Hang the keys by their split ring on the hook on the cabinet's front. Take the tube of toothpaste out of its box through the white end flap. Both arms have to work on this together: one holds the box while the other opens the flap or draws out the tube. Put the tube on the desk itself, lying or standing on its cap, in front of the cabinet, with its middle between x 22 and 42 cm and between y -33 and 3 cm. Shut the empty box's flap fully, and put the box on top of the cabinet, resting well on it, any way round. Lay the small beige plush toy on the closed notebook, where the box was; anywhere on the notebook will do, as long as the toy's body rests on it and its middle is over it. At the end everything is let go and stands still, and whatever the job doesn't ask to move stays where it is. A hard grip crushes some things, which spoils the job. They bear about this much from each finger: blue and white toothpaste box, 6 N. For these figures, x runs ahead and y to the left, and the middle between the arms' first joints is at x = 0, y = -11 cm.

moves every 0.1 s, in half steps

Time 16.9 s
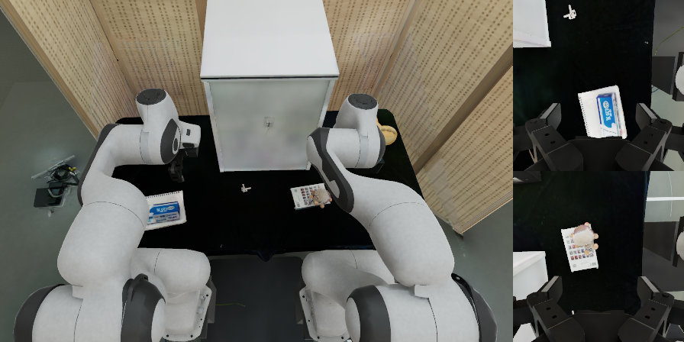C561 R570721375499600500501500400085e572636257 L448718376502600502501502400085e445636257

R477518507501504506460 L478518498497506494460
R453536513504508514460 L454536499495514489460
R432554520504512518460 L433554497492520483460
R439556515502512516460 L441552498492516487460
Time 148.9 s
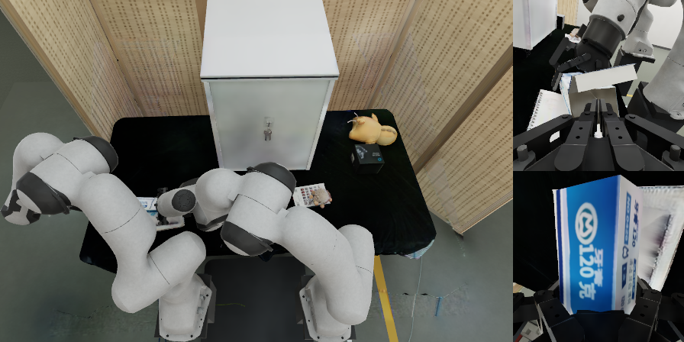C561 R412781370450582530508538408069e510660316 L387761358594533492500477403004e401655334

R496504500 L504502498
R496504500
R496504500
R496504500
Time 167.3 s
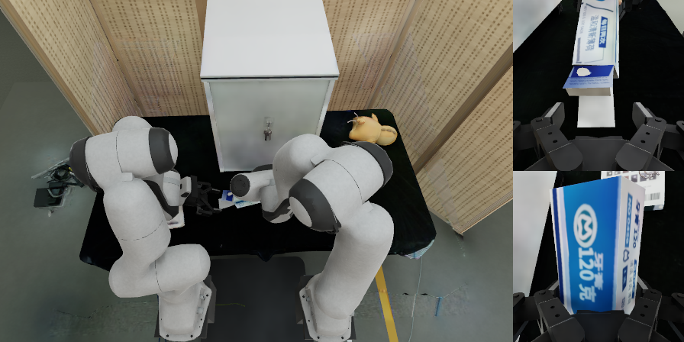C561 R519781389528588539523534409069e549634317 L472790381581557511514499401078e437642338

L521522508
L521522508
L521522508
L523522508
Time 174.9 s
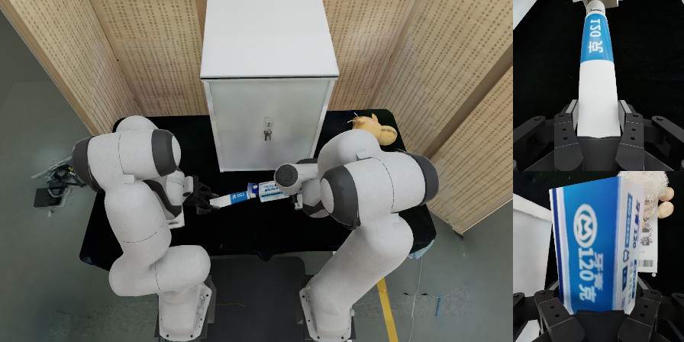C561 R546777391517591537518534408069e566630314 L468793381574567510513501401044e439641337

R502496496
hold
hold
hold
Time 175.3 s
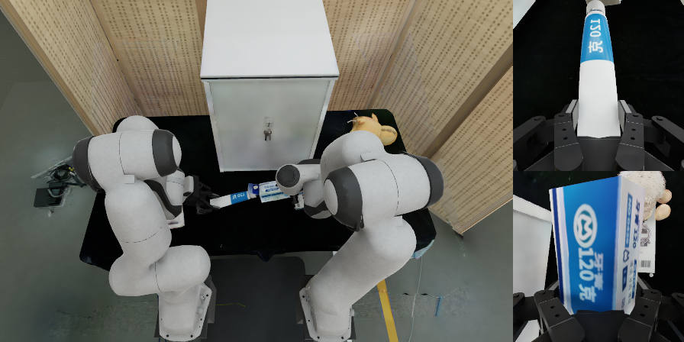C561 R546776391516591537518534408069e567630313 L469792381574567510513500401044e439641337

hold
hold
hold
hold
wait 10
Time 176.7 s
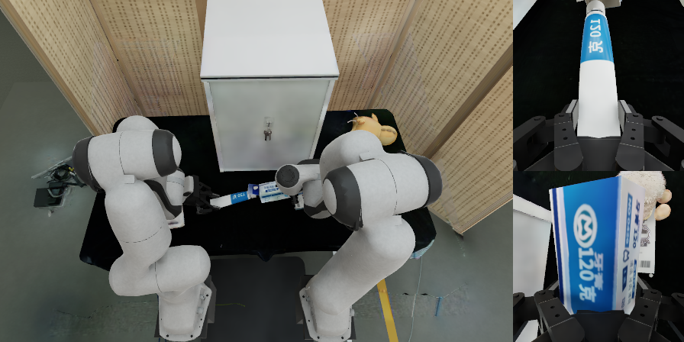C561 R546777391517591537519534408069e567630313 L469792381574567510513500401044e439641337

hold
hold
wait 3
R500470498 L500502502499500506490
R500440496 L500502502497500512490
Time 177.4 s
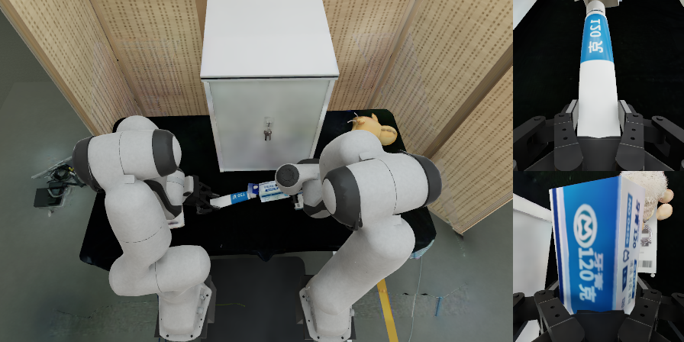C561 R545776392517591537518534408069e568630312 L469792381574567510513500401044e439640337

R499436494 L500502502498500514490
R503414488 L500502502498500520490
R505404475 L502502502497500525490
R507420469 L504500500498500520490
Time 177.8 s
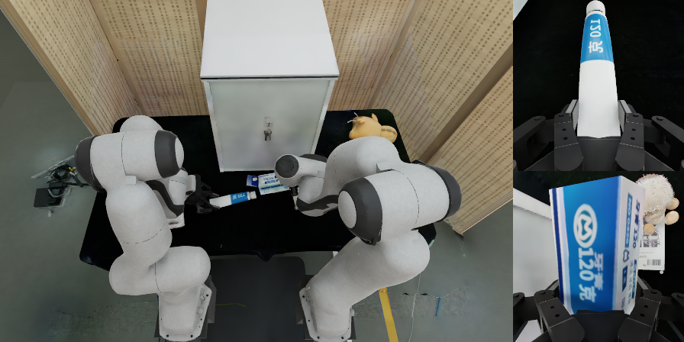C561 R545766395517591538517536408069e574628305 L468793382569572509512500401044e441640336

R506418463 L506498497498498520490
R508424461 L503498494498498520490
R506428461 L501500494498498520490
R504448463496496500500 L504498496498496518490
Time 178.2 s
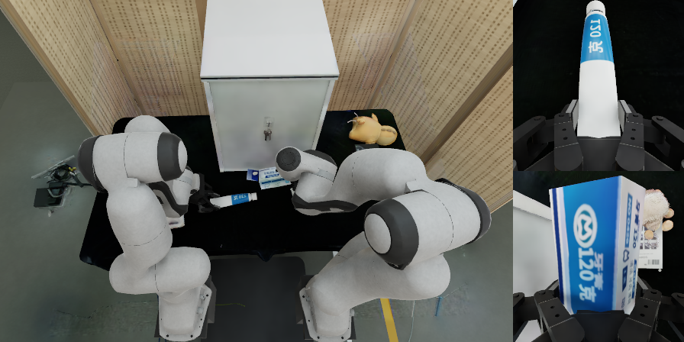C561 R545755395517590540517537409069e583628295 L469794382564576507511500401044e443639335

R504456461496496500500 L504498496498496516490
R504466461494496499500 L502498496500496514490
R504468463492496499500 L502498496500496514490
R504472465492496499500 L502498496500496514490
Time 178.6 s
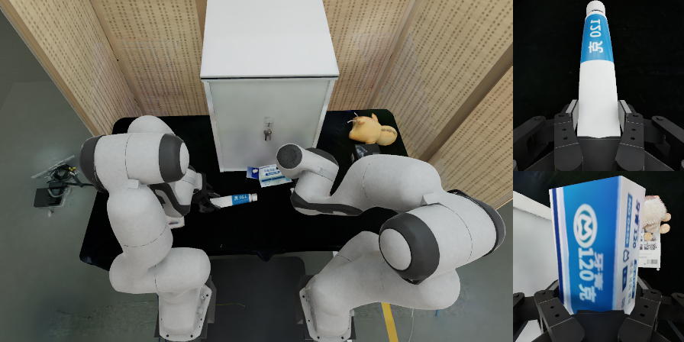C561 R545749394517590540517537409069e588629289 L469794382561579507511500401044e444638334

R504474467492496501500 L502498496499496512490
R505478469494498501500 L504496496499496512490
R503480470494498501500 L502496496499496512490
R503480470494496501500 L502496496499496512490
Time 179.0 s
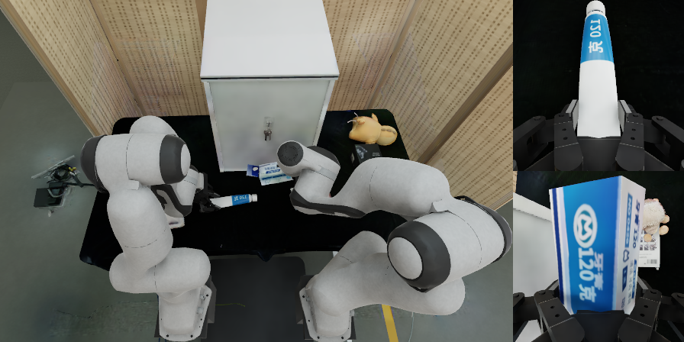C561 R545746394517590540517538409069e591630286 L469794382558581507512499401044e445638333

R503484470492496499500 L504496496501498510490
R503490470492496499500 L504498496501498506490
R503494470492496499500
R503498472492496501500
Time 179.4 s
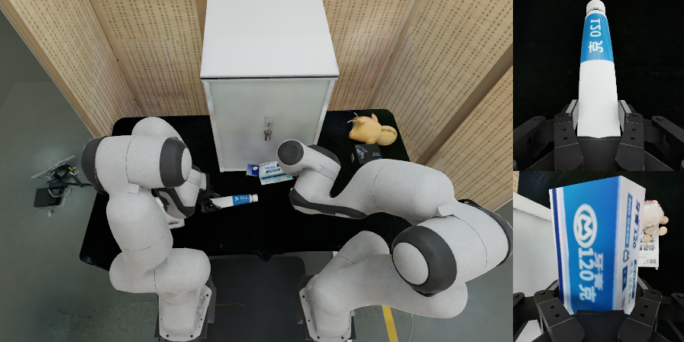C561 R545744393517590540517538409069e593631285 L469793381556583507513500401044e447637331

R503500472492496501500
R503502472492498501500
R503500475494498501500
R502500482
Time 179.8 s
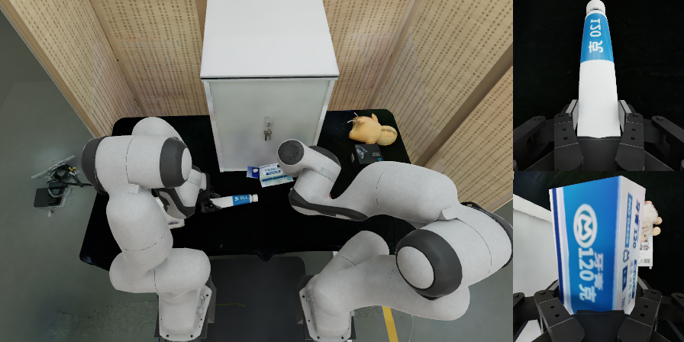C561 R545744391517591538518535408069e594631283 L469793381556583507513500401044e447637331

R501500490
R502500496
hold
hold
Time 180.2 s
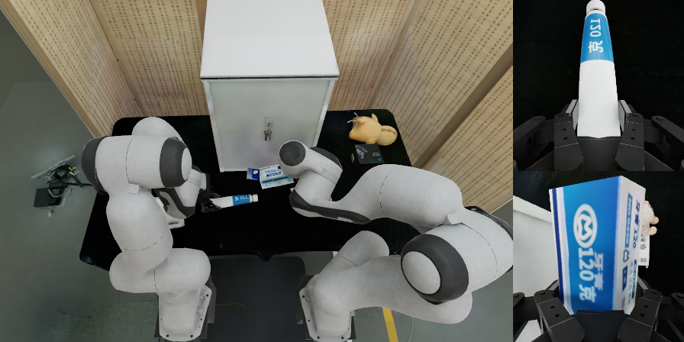C561 R546744389517591538518535408069e596632282 L469793381556583507513500401044e447637331

R500502504
R500502504
R498502504
R498502504
R498502504
R498502504
R500502504
R500502504
R500502504
R498502504
R498500504
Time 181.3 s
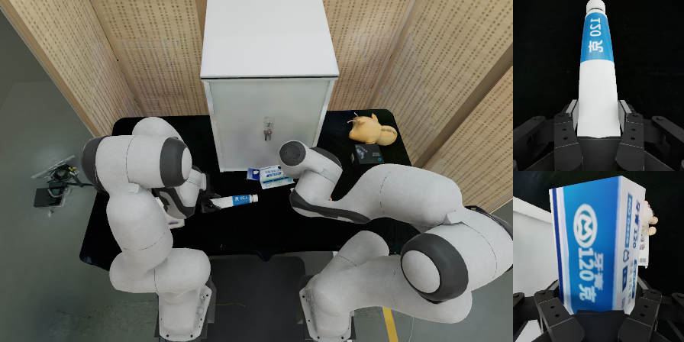C561 R546744389517591537518534408069e596632282 L469793381556583507513500401044e447637331

R498500504
R498498504
R498498504
R498498502
